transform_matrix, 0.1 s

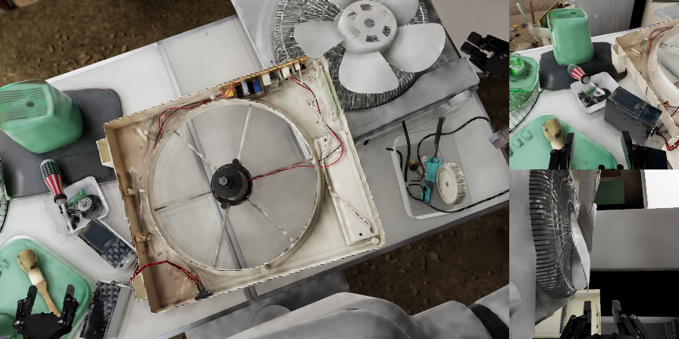R 399 -525 162, 85 53 -7, 8 1 100, 25. L 247 340 127, 85 -30 -44, -33 -94 1, 57. Camera 151 -1 1017, 19 -7 -98, -36 -93 0
right matrix: -0.525 0.078 0.847 0.399 0.850 0.006 0.527 -0.525 0.036 0.997 -0.069 0.162; gripper: 0.025
left matrix: 0.418 -0.334 0.845 0.247 -0.142 -0.943 -0.302 0.340 0.897 0.006 -0.441 0.127; gripper: 0.057

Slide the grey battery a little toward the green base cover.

right matrix: -0.527 0.098 0.844 0.390 0.849 0.012 0.528 -0.525 0.042 0.995 -0.090 0.163; gripper: 0.027
left matrix: 0.418 -0.335 0.845 0.246 -0.143 -0.942 -0.303 0.340 0.897 0.005 -0.442 0.127
